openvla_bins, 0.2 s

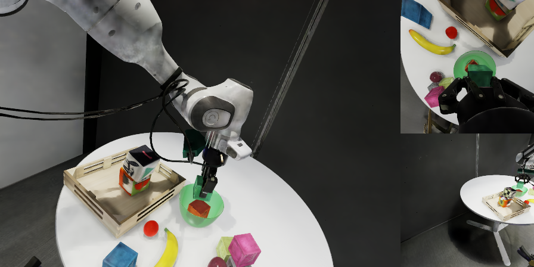R 8 177 627, -27 88 40, -2 -42 91, 48. Camera 526, 27 -88 -40

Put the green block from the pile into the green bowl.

129 128 128 128 128 128 23
